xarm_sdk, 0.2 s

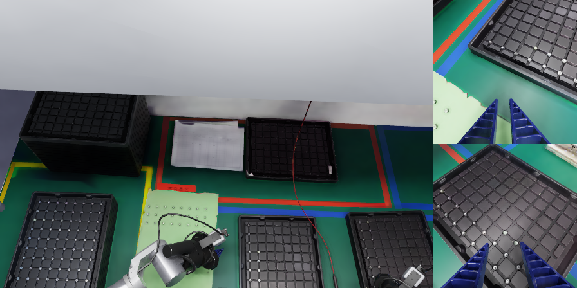R 263 -567 107, 53 -47 -71, -67 -75 0, 47. L 365 -4 63, 36 -61 -71, -87 -50 -1, 18. Camera 66 33 1302, 50 -1 -87, 3 -100 2
right.set_servo_cartesian([262.9, -566.6, 106.9, -179.9, -44.9, -41.9])
right.set_gripper_position(386)
left.set_servo_cartesian([365.4, -3.9, 62.9, -179.4, -45.1, -60.6])
left.set_gripper_position(151)

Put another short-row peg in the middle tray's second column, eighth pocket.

right.set_servo_cartesian([262.6, -566.7, 106.7, -179.9, -44.9, -41.9])
left.set_servo_cartesian([365.2, 29.9, 63.5, -179.5, -45.1, -55.5])
left.set_gripper_position(153)
